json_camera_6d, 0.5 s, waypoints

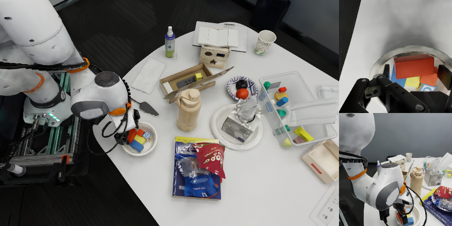R -161 95 924, 7 57 82, 41 -76 50, 80. Camera 918, 0 -47 -88
{"arm": {"position": [-0.161, 0.095, 0.924], "rotation": [-0.909, -0.303, 0.285, 0.411, -0.763, 0.499], "gripper": 0.080}}

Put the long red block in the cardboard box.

{"arm": {"position": [-0.161, 0.096, 0.924], "rotation": [-0.908, -0.305, 0.286, 0.413, -0.762, 0.498], "gripper": 0.053}}
